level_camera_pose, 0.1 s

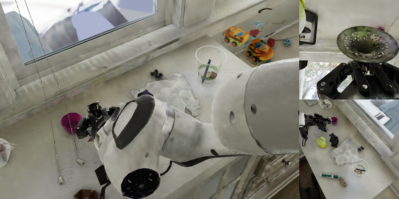R -141 643 535, -37 43 82, -90 5 -43, 24. Camera 744, 0 74 67, 100 0 0
R465661384463543582410505457024

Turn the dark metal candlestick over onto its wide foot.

R466665384464541584408500461000
